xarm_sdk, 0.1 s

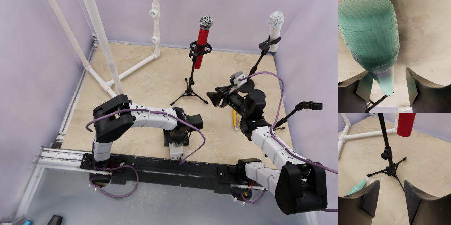R 316 -152 186, 74 66 -15, 65 -75 -10, 46. L 175 2 18, 7 3 -100, -18 98 2, 56. Camera -161 10 869, 46 3 -89, 9 -100 2
right.set_servo_cartesian([316.0, -152.1, 186.2, -146.3, -79.9, 7.8])
right.set_gripper_position(430)
left.set_servo_cartesian([175.2, 1.9, 17.9, 178.9, 4.3, -169.7])
left.set_gripper_position(526)

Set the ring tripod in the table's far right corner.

right.set_servo_cartesian([354.6, -100.6, 230.0, -149.7, -88.9, 15.3])
right.set_gripper_position(437)
left.set_servo_cartesian([176.3, -0.2, 86.0, 179.0, 5.0, -170.2])
left.set_gripper_position(527)
